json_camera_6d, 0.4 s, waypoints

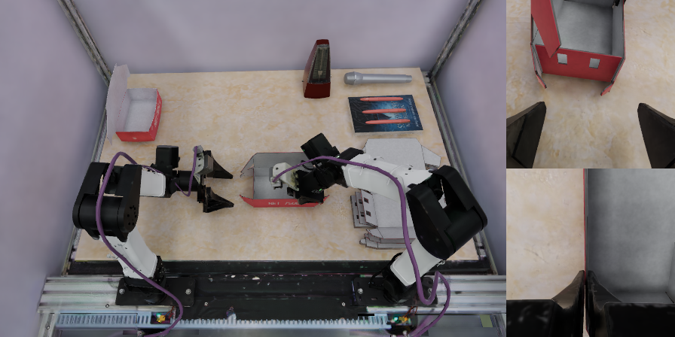R 132 89 995, -51 41 76, 1 -88 48, 2. L -70 59 1009, 98 3 17, 8 80 -59, 90. Camera 969, -4 -49 -87
{"right": {"position": [0.132, 0.089, 0.995], "rotation": [-0.860, -0.255, -0.442, 0.011, -0.875, 0.484], "gripper": 0.002}, "left": {"position": [-0.070, 0.059, 1.009], "rotation": [0.156, -0.593, -0.790, 0.078, 0.805, -0.588], "gripper": 0.090}}

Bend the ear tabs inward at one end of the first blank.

{"right": {"position": [0.134, 0.089, 0.998], "rotation": [-0.866, -0.249, -0.433, 0.012, -0.877, 0.481], "gripper": 0.000}, "left": {"position": [-0.072, 0.047, 1.029], "rotation": [0.162, -0.508, -0.846, 0.094, 0.861, -0.500], "gripper": 0.090}}
